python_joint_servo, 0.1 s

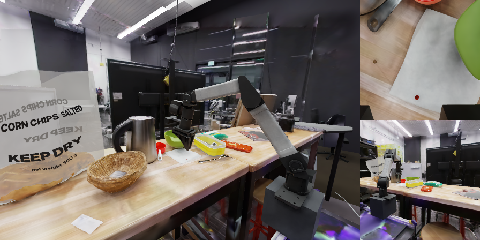R joints 24 126 112 -65 0 0, 392 179 76, 18 8 -98, 41 -91 0, 22. Camera -103 616 327, 78 -60 -17, -60 -80 3
arm.servo_j([0.427, 2.198, 1.958, -1.139, 0.003, 0.009])
arm.gripper.move(0.022)

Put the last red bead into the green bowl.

arm.servo_j([0.431, 2.207, 1.954, -1.131, 0.009, 0.007])
arm.gripper.move(0.021)
